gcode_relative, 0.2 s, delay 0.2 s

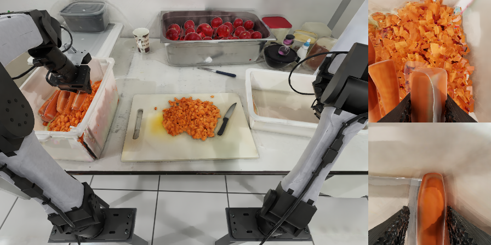R 293 -544 35, -43 -47 -77, -89 13 43, 45. L 368 316 147, 29 -3 -96, -3 -100 2, 28. Camera -82 -2 562, 61 -1 -79, -1 -100 1

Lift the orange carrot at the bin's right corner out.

T1 G91 G1 X0.1 Y0.6 Z0.5 A0.0 B0.0 C0.0 S46.1
T2 G91 G1 X0.0 Y0.0 Z0.0 A0.0 B0.0 C0.0 S0.0
